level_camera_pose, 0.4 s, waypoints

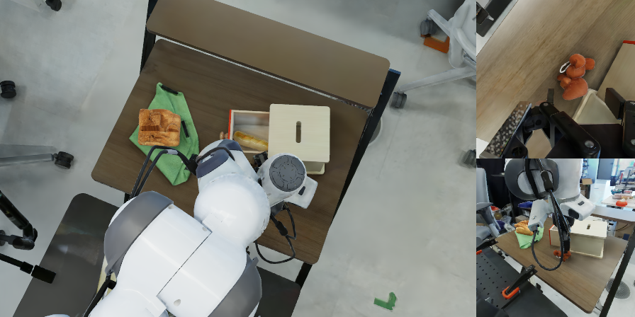R 73 1330 361, -7 98 20, -35 -21 91, 68. Camera 1412, 0 95 31, 100 0 0
R518832340493598520465479591068

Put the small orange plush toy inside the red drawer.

R519844343491597522465476591068
